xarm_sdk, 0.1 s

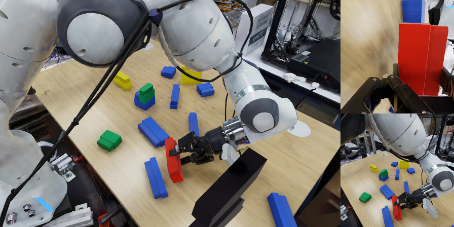R 381 -146 57, -75 41 -52, -48 20 85, 57. Camera 138 -487 624, 40 62 -68, 84 -54 0
arm.set_servo_cartesian([381.3, -146.2, 57.0, 121.4, 2.7, -117.3])
arm.set_gripper_position(552)

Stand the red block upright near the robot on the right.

arm.set_servo_cartesian([384.5, -158.6, 37.3, 122.8, 0.1, -116.7])
arm.set_gripper_position(167)
